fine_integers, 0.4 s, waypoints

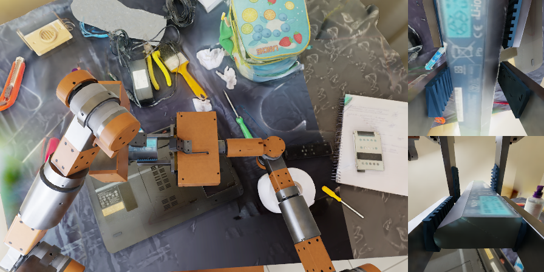R 488 125 180, 1 100 0, 100 -1 -1, 45. L 489 165 189, -1 0 -100, -100 1 1, 45. Camera 336 48 800, 28 -8 -96, -5 -100 7
48842,12461,17963,-12220,-12005,-12059,4505,48863,16485,18934,22049,-22281,-127,4497

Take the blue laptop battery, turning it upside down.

48826,12469,17943,-12220,-12005,-12059,2528,48895,16475,18962,22070,-22263,-124,7964
